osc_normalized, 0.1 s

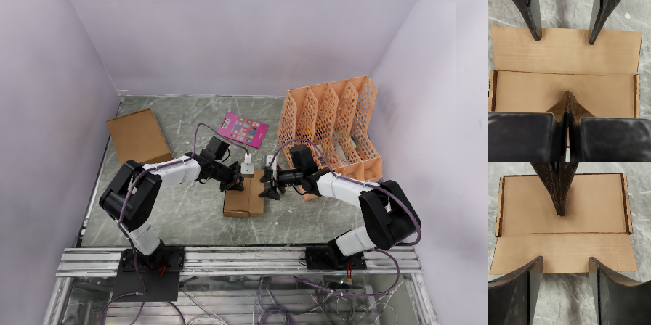R 239 -60 77, 9 87 -49, 99 -10 1, 56. L 239 13 69, -7 -79 -60, -100 7 3, 0. Camera -186 43 943, 52 -4 -85, -1 -100 4

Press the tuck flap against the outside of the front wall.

[0.000, 0.001, -0.009, 0.000, 0.000, 0.000, -0.23, 0.000, 0.000, 0.000, 0.000, 0.000, 0.000, 1.00]
